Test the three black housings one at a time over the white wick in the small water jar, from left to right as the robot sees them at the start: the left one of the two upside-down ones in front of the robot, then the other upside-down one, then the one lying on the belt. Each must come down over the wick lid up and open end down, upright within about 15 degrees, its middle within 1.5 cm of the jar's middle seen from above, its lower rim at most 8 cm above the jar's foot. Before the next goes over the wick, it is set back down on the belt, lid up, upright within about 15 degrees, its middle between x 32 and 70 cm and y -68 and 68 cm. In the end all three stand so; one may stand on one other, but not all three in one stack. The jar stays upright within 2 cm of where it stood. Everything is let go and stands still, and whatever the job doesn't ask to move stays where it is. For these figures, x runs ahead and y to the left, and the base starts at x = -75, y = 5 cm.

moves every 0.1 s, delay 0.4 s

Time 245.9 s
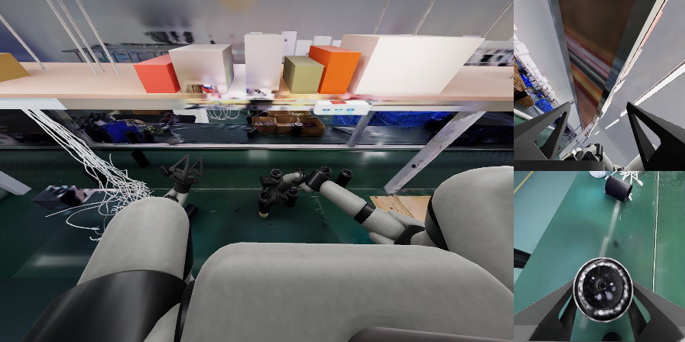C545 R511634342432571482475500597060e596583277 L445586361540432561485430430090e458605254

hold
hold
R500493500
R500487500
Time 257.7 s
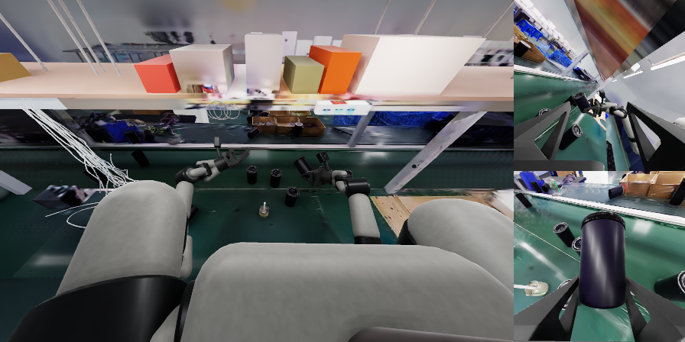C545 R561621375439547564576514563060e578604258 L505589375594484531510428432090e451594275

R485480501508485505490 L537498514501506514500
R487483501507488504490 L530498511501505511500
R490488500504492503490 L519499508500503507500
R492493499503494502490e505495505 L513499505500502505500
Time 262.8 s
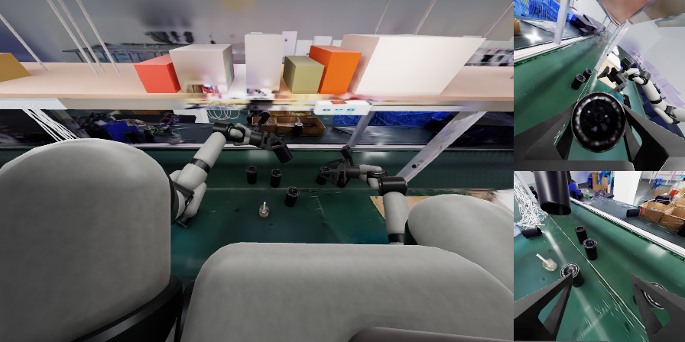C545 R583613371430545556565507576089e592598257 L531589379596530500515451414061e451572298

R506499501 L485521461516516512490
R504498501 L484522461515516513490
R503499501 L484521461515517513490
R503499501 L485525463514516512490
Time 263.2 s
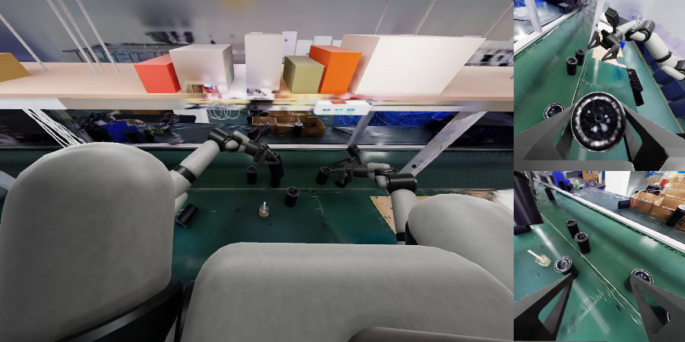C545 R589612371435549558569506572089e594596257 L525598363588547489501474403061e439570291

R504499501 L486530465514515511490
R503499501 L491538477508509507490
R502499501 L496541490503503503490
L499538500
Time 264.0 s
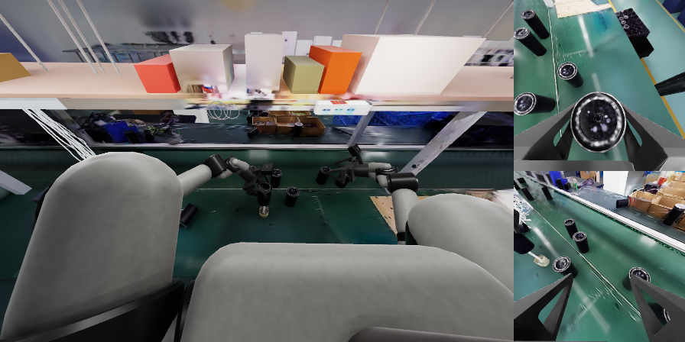C545 R590612371436550559570505571089e594596257 L516624342568571481473500404061e429570280

L502507501
L502502502
L502499502
L502499501
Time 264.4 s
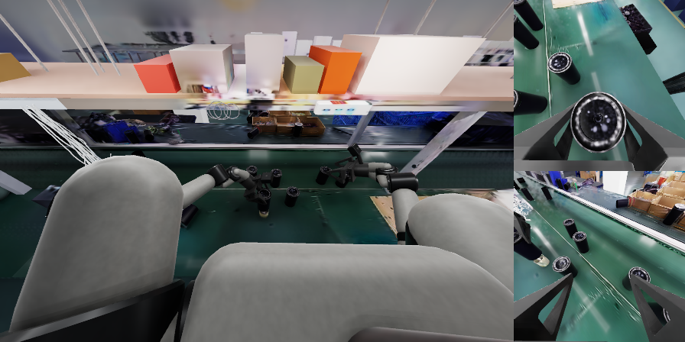C545 R590612371436550559570505571089e594596257 L517632342568571481473500404061e431574279

L502499501
L502499501
L502499501
L502498501
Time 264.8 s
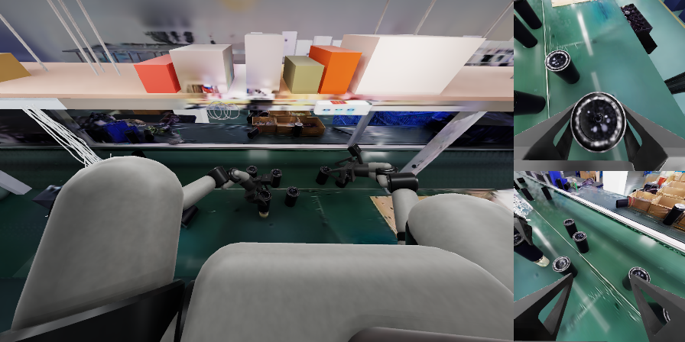C545 R590612371436550559570505571089e594596257 L517633342568571481473500404061e432575279

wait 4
L500493500
L500487500
L500472500
L497460500
L492454508500498500490
L486455514500495501490
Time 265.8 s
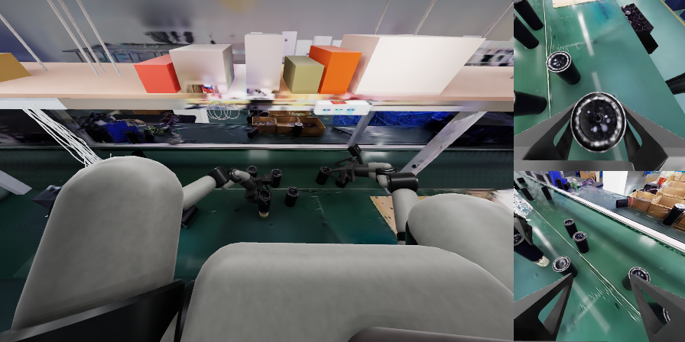C545 R590612371436550559570505571089e594596257 L518632342569570482473501404061e431573279

L472480528499486501490
L464501541499479500490
L456516550499474501490
L457521545497474500490
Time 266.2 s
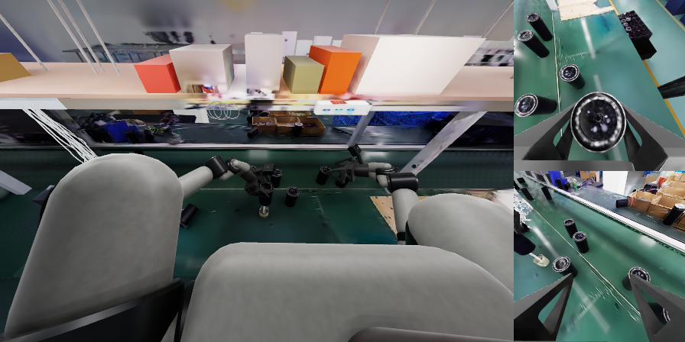C545 R590612371436550559570505571089e594596257 L515615346570570487479502402061e428569279

L460517546498474499490
L462514548499475499490
L463515548499475499490
L462514549499475499490
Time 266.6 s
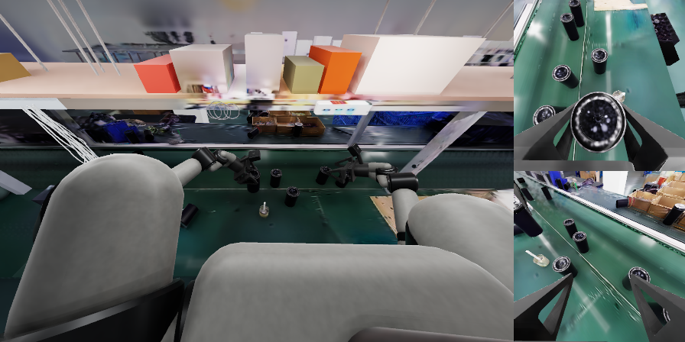C545 R590612371436550559570505571089e594596257 L500619364570571508510502400061e428569280

L462514549500475499490
L461514550500475499490
L471517542501480499490
L481523532501486499490
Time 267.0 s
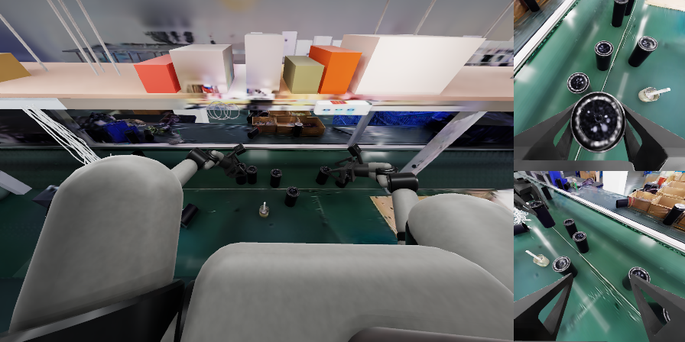C545 R590612371436550559570505571089e594596257 L482628386562570534549500413061e434574284

L494528516500493499490
L499528507
L501520504
L500514504
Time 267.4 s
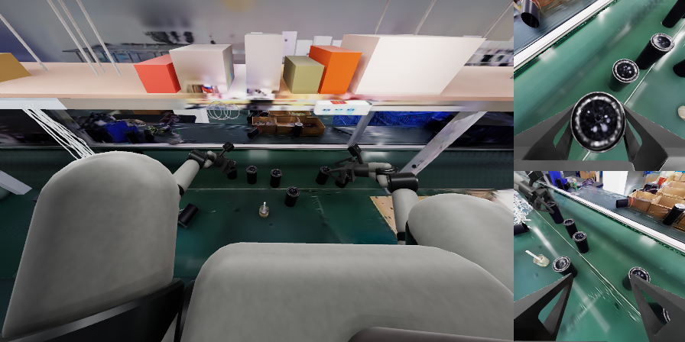C545 R590612371436550559570505571089e594596257 L471637400552570549568500427061e442577289

L500506504
L500502504
L498501502
L497501500
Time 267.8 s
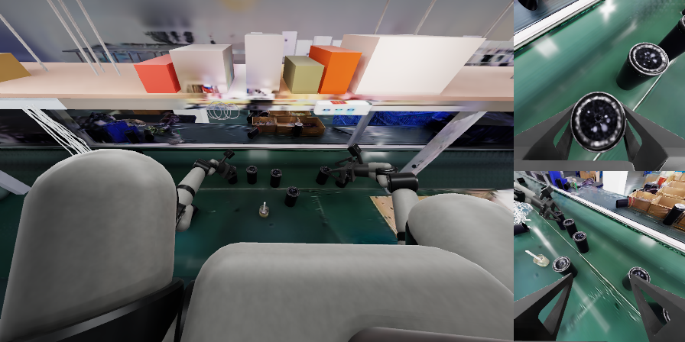C545 R590612371436550559570505571089e594596257 L471648401551570549570499429061e450578293

L496500499
L496501499
L497501499
L497501499
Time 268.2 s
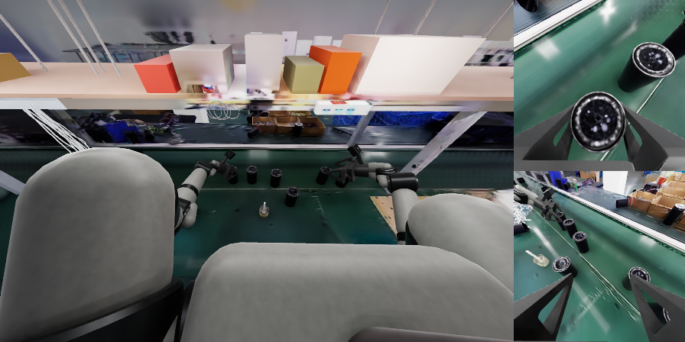C545 R590612371436550559570505571089e594596257 L471648402551570550570500428061e452578295

L497500499
L498500499
hold
hold
hold
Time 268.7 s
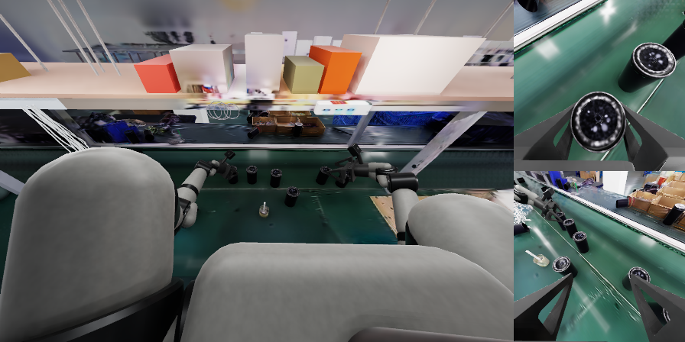C545 R590612371436550559570505571089e594596257 L471648402551570550570500429061e452578295

L500499500500500500530
L500499500500500500530
L500499500500500500526
L500498501501500500507
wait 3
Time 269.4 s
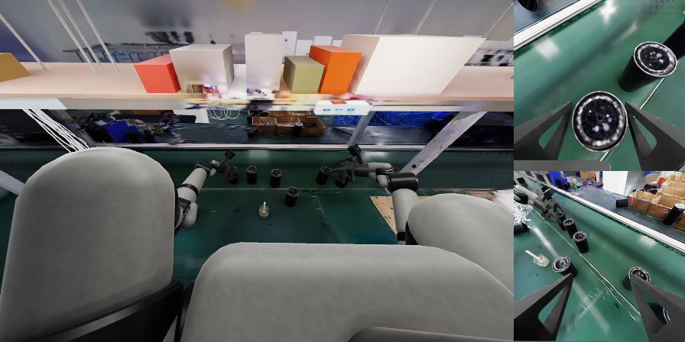C545 R590612371436550559570505571089e594596257 L471649402551570550570500429089e451578295

L498493498
L496486496
L492473491
L489465486
L484461484
L481463483
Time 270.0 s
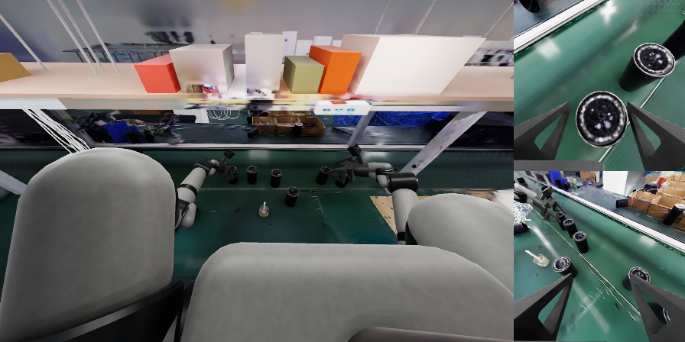C545 R590612371436550559570505571089e594596257 L470645402551570551570501429090e448578292

L484470484
L485475485
L493484489
L496492492
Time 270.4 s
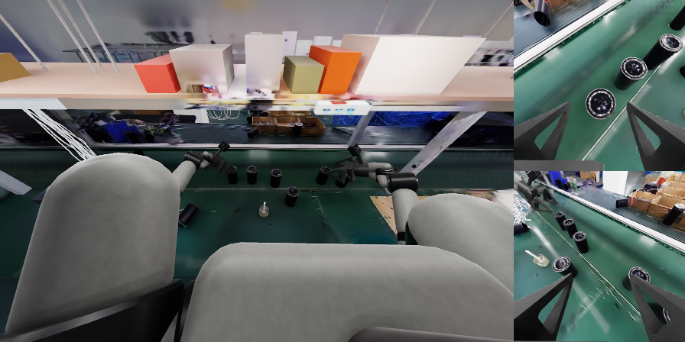C545 R590612371436550559570505571089e594596257 L464627396551570551570501429090e437576285

L500498494
L502500496
L503501498
L503501498
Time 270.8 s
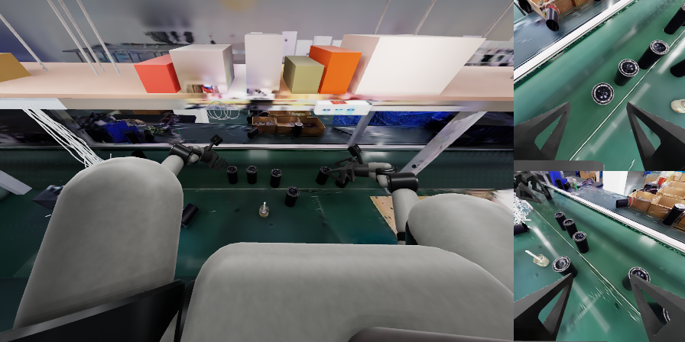C545 R590612371436550559570505571089e594596257 L460621393550570551570502429090e431574281

L503500498
L503500498
L502500499
hold
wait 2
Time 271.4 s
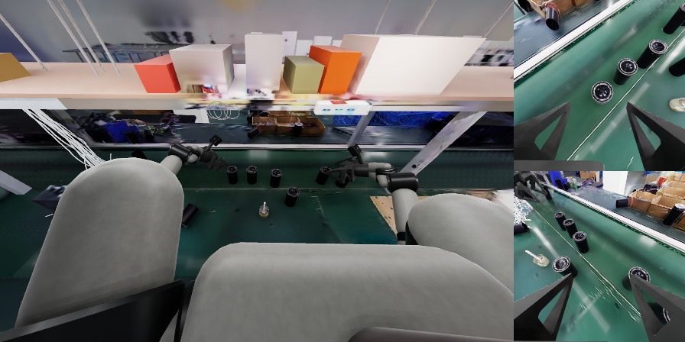C545 R590612371436550559570505571089e594596257 L460621393550570551570502429090e431574280

hold
hold
hold
hold
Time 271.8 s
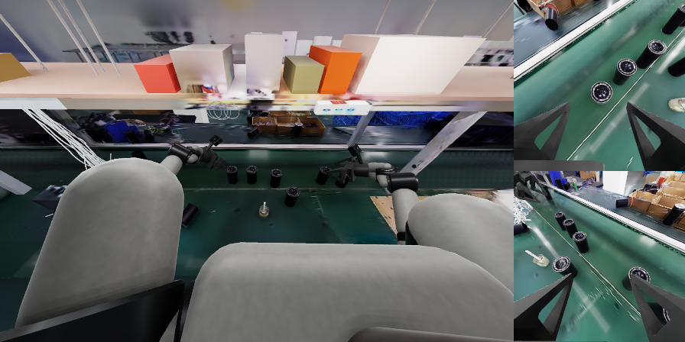C545 R590612371436550559570505571089e594596257 L460621393550570551570501429090e431574280

hold
hold
hold
hold
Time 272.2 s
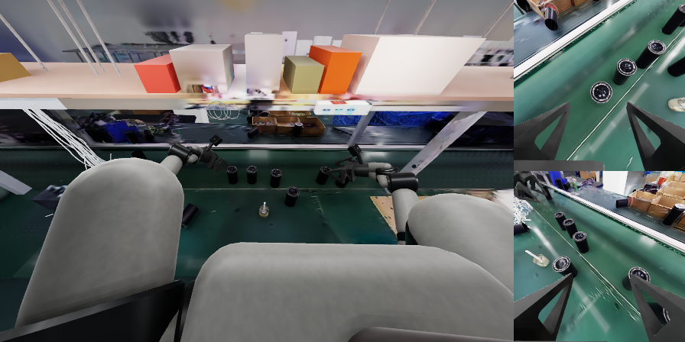C545 R590612371436550559570505571089e594596257 L460621393550570551570501429090e431574280

hold
hold
hold
hold
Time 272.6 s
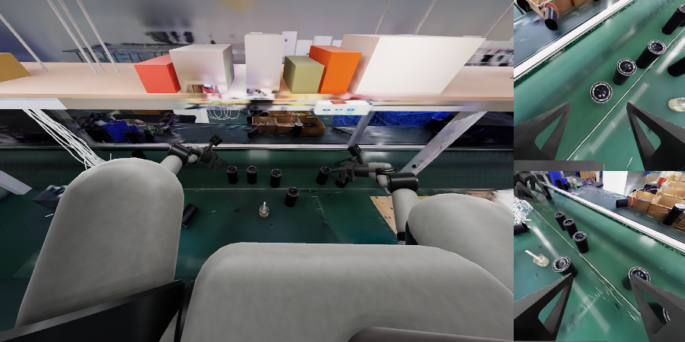C545 R590612371436550559570505571089e594596257 L460621393550570551570501429090e431574280

done
